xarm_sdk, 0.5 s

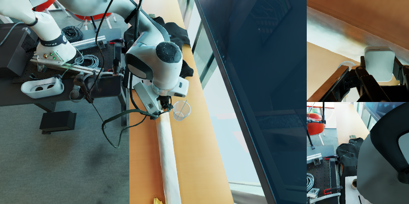R 565 -409 145, -2 4 -100, -44 89 4, 44. Camera 511 -707 763, 3 45 -89, 100 -6 0
arm.set_servo_cartesian([565.3, -409.0, 145.5, 177.7, 0.1, -153.6])
arm.set_gripper_position(422)

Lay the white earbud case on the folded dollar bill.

arm.set_servo_cartesian([576.6, -325.0, 150.9, 179.9, 0.1, -146.7])
arm.set_gripper_position(34)
